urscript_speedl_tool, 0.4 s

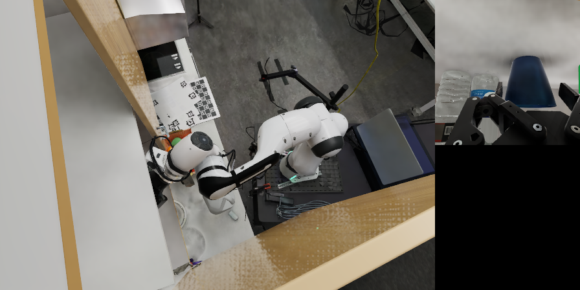R -271 910 135, -67 65 -36, 46 -1 -89, 87. Camera 1474, 0 94 33, 100 0 0

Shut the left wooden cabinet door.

speedl(in_tool([0.000, 0.000, -0.001, 0.00, -0.01, 0.01]), a=5)
rq_move(0)
